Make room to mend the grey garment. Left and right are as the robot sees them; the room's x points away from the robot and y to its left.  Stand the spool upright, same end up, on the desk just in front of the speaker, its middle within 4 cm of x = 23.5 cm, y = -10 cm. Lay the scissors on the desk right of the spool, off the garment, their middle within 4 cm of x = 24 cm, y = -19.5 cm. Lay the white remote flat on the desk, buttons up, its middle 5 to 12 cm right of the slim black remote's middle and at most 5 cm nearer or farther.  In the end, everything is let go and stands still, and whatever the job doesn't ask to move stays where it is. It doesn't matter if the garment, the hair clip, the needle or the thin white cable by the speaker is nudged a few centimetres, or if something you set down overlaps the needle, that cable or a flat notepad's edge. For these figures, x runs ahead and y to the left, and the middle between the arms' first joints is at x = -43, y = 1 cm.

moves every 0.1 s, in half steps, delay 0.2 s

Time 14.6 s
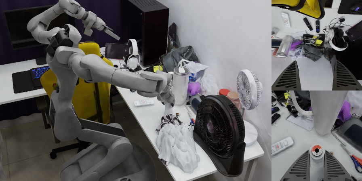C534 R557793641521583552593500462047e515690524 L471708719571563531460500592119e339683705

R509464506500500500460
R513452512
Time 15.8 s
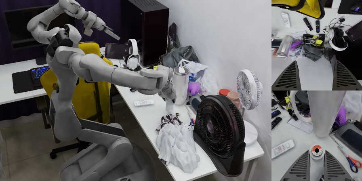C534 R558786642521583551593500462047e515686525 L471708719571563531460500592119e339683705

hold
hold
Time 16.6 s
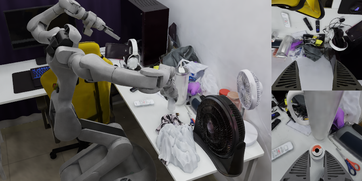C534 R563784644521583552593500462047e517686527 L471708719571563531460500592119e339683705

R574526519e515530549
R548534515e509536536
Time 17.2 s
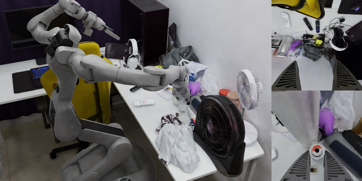C534 R580789648521582552593500463046e520691537 L471708719571563531460500592119e339683705

R496514498499500502528
R497510497500500500526
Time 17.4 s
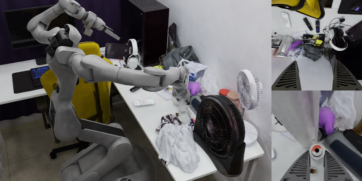C534 R580791649521582553593500463047e520692538 L471708719571563531460500592119e339683705

R497510497500500500505
R497510497
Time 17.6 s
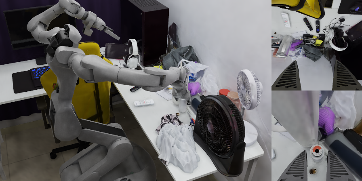C534 R581791649521582553593500463070e520692538 L471708719571563531460500592119e339683705

R499510497
R499508497
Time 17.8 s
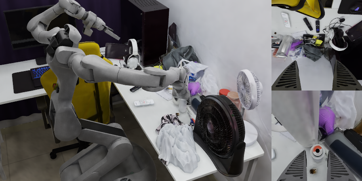C534 R580791649521582553593500463072e520692538 L471708719571563531460500592119e339683705

R499504497
R499504497
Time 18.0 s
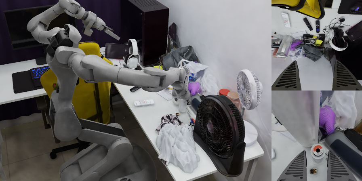C534 R580792649521582553593500463072e520693538 L471708719571563531460500592119e339683705

hold
hold
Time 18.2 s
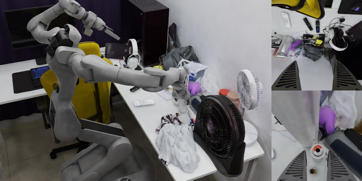C534 R580792649521582553593500463072e520693538 L471708719571563531460500592119e339683705

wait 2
R496484490
R493468480
R488440465498502499508
R484422455498502499508
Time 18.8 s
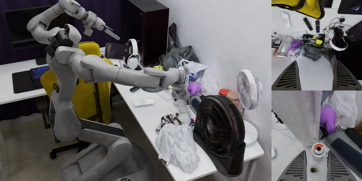C534 R579791648521582553593500463072e520692536 L471708719571563531460500592119e339683705

R462432472499512502506
R447452491499522502500
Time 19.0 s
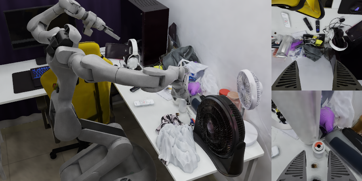C534 R577786644521583552593500463077e519689533 L471708719571563531460500592119e339683705

R422478522497528503500e499514497
R443492522497520503500e503520510
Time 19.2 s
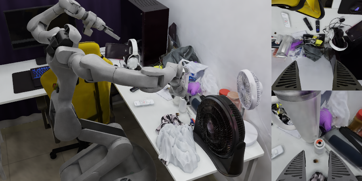C534 R573781641523583550590500457079e518687529 L471708719571563531460500592119e339683705

R419520530495524507500
R394524543495540507500
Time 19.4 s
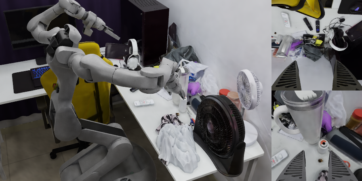C534 R568778643528583547586500449080e517687529 L471708719571563531460500592119e339683705

R365522566495548507500
R365528566495546507500
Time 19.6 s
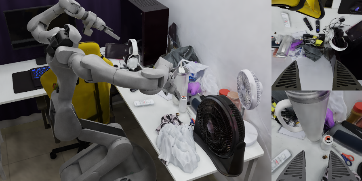C534 R561780645532585542579500439080e518690532 L471708719571563531460500592119e339683705

R370530564497542507500
R390516563497542503500
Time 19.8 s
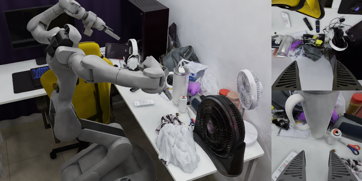C534 R548784650537587533567500426080e521692540 L471708719571563531460500592119e339683705

R402504570498546499500e486388719
R416514563497536497500e467440692
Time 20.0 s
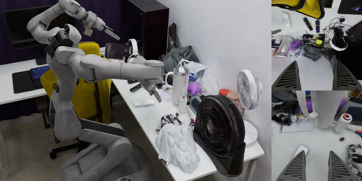C534 R534789654536589526555502416080e523686554 L471708719571563531460500592119e339683705

R434522557498524495500
R457528536499512497500
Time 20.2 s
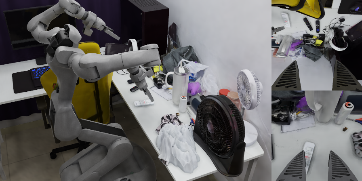C534 R525791659539590518540501409080e522678572 L471708719571563531460500592119e339683705

R471528525
R487516512
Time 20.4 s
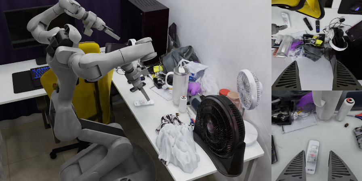C534 R520793663542590515534499406080e519677584 L471708719571563531460500592119e339683705

R493506506e496494509
Re498490506
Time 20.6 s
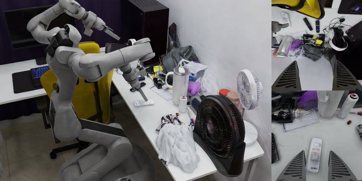C534 R518795665542590514533500406080e517680588 L471708719571563531460500592119e339683705

R502496505
R505494504
